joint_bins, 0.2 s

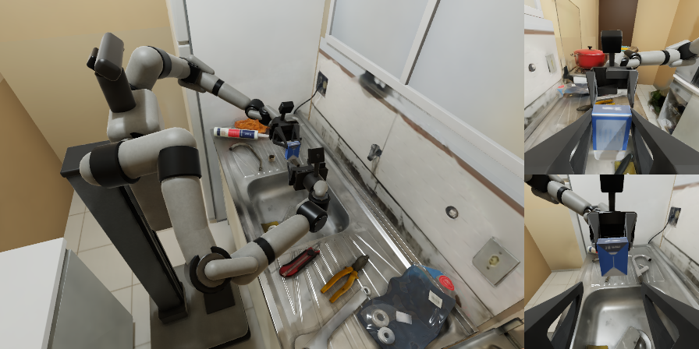R joints -12 54 -17 -112 47 5 -68, 442 -73 259, -1 99 -12, 100 0 -9, 69. L joints -48 49 -65 -94 64 -20 -54, 445 -4 287, 1 -100 -2, -100 -1 8, 43. Camera 127 -670 854, 22 68 -70, 95 -30 0

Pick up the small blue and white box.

128 128 128 128 128 128 128 199 128 128 128 128 128 128 128 85
